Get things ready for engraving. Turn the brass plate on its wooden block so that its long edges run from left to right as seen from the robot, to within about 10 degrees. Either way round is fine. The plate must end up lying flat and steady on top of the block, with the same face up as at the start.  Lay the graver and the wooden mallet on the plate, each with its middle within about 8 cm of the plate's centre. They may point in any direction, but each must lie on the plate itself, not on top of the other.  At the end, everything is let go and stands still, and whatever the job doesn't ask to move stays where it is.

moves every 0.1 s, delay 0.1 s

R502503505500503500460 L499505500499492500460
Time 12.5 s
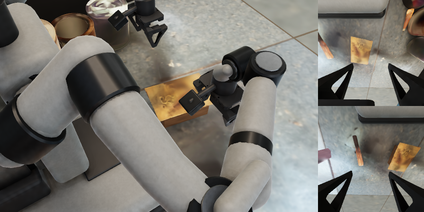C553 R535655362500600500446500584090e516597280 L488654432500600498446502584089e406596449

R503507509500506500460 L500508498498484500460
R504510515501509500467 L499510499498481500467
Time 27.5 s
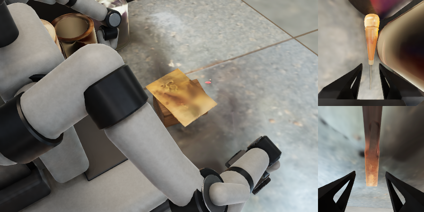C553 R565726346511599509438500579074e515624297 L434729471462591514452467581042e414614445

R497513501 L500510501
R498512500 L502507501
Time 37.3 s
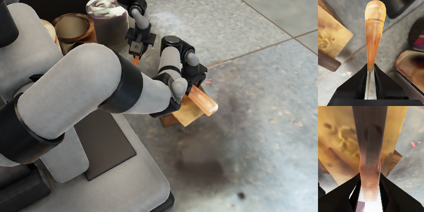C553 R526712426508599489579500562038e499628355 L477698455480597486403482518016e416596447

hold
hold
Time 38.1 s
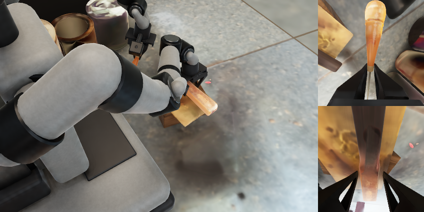C553 R526712427508599490579500562061e499628355 L477698455480597486403482518016e416596447

R500501498
hold
R500489498
R500477498
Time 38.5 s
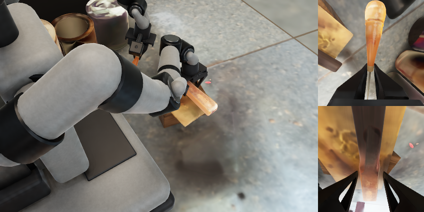C553 R526711427508599490579500561061e500628354 L477698455480597486403482518016e416596447

R504469493500498500500
R507466487500496500500
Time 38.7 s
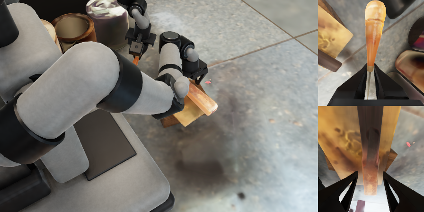C553 R526704427508599491578499563061e503627351 L477698455480597486403482518016e416596447

R510470482499496500500
R512476475499494500500
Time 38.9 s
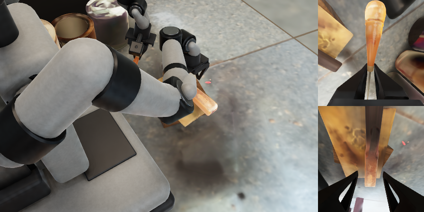C553 R528696423509599492575499566061e509624345 L477698455480597486403482517016e416596447

R512480470499491500500e526475468
R513482467498491501500e525471467
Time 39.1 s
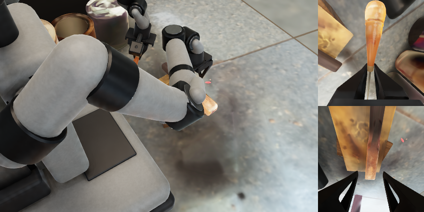C553 R527693419507599492571500570061e512620340 L477698455480597486403482517016e416596447

R518479468499491500500 L504500496499497499490
R516477470500490500500 L508500491499493498490
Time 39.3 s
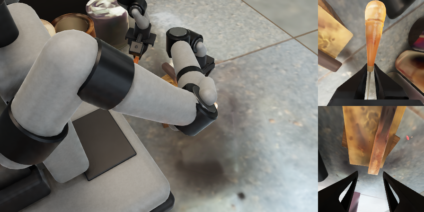C553 R531688412508599492565501576061e517614332 L478698454481597485403483514016e416596447

R513480469500491500500 L510500489500491498490
R513481468499491500500 L510501488500490498490
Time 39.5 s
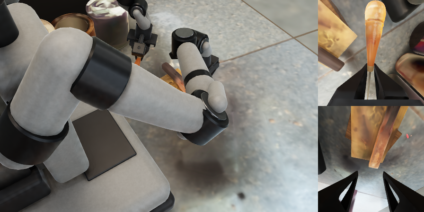C553 R533684406509599493559500581061e520611324 L480698451483597484402484508016e416596447

R512480468499491501500e510468467 L512500489500488497490
R513479469499491501500e508466469 L512500488499488497490
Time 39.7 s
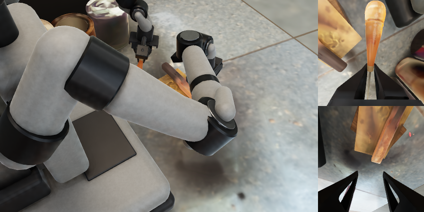C553 R534681402507600494555501583061e521606320 L482698449486597483401486501016e416596447

R515477469500491500500 L512500488499489497490
R512479469500490501500 L512501488500488497490
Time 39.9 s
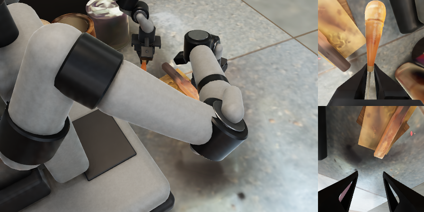C553 R537676396508599494549501587061e522601313 L485698447489598481401488493016e416596447

R512480469500491501500 L512501486499489497490
R515477471500492500500 L512501486499489498490
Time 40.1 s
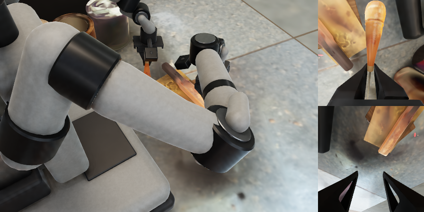C553 R538673390507600494542502591061e522596307 L487698445493598480402490484016e416597447

R513476471500491500500 L513502487499488498490
R512478471500491501500e493471472 L514501484499489497490
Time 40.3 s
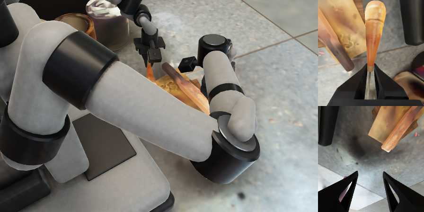C553 R541667383507600495534502594061e521590299 L490698442497598480404491473016e416598447

R512478471501491501500e491471473 L514501484499489497490
R514476470501491500500 L513501485499489497490
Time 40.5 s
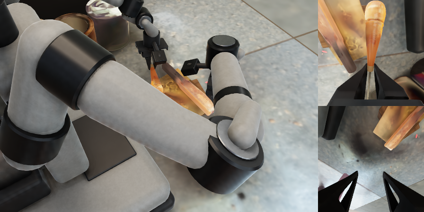C553 R543663379508600496529501596061e520586295 L492698440499598479406493467016e417598447

R511479469500491501500 L513502485499489497490
R507487482500496501500 L516502483499487496490
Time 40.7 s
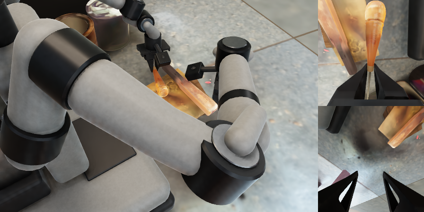C553 R545660371507600496522503598061e517581290 L495698436504598479410494457016e418600447

R503493495 L519502480499484496490
R497499502 L520503481499483495490
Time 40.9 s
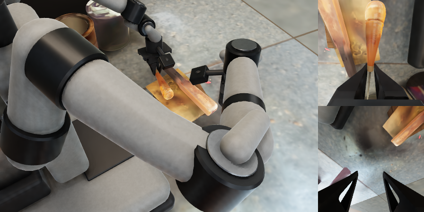C553 R546659370507600496521503598061e517581289 L498699432509597480416497446016e419603447

R498500502 L519505482499483495490
R498500501 L516512484499486497490
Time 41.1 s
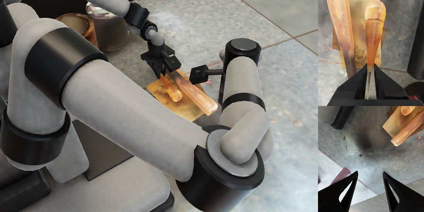C553 R546659371507600496521502598061e517581289 L501700429514597481423499437016e420606446

R498500501 L515517483499490498490
L511511489499495498490
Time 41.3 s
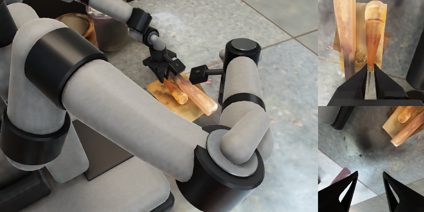C553 R546659371507600496521502598061e517581289 L504702426516597481426499433016e422609445

L506512495
L505514501
